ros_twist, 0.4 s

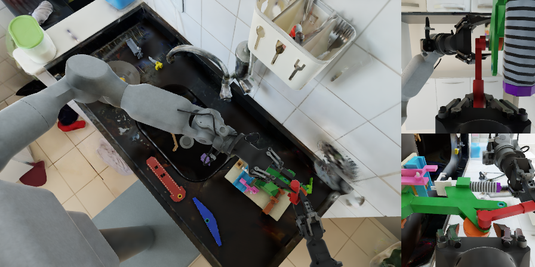R 545 -298 363, 52 85 -10, 0 11 99, 67. L 518 -259 469, 10 -99 12, 99 10 1, 20. Camera 293 -157 1080, 23 25 -94, 73 -68 0

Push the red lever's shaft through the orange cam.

right_twist: {linear: {x: -0.064, y: -0.100, z: 0.012}, angular: {x: 0.00, y: 0.00, z: 0.00}}
right_gripper: {position: 0.068}
left_twist: {linear: {x: 0.003, y: -0.025, z: 0.010}, angular: {x: 0.26, y: 0.04, z: -0.02}}
left_gripper: {position: 0.000}
